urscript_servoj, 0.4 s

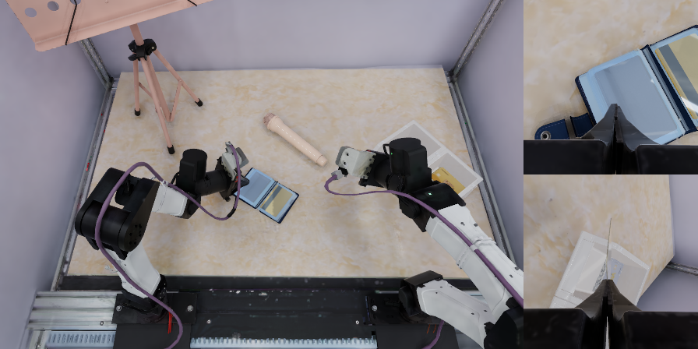R joints 18 57 41 -20 1 -63, 313 -238 172, 76 25 -60, 65 -27 71, 1. L joints -19 101 32 38 35 19, 338 96 33, 47 -78 -42, -85 -52 1, 0. Camera -158 15 962, 48 3 -87, 1 -100 -3
servoj([0.3199, 0.9978, 0.7147, -0.3540, 0.0150, -1.1003]) # right
rq_move(253) # right
servoj([-0.3401, 1.7561, 0.5628, 0.6645, 0.6174, 0.3254]) # left
rq_move(255) # left

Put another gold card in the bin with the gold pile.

servoj([0.1287, 1.0257, 0.8330, -0.5873, -0.0434, -1.0423]) # right
rq_move(255) # right
servoj([-0.3344, 1.7592, 0.5687, 0.6451, 0.6127, 0.3321]) # left
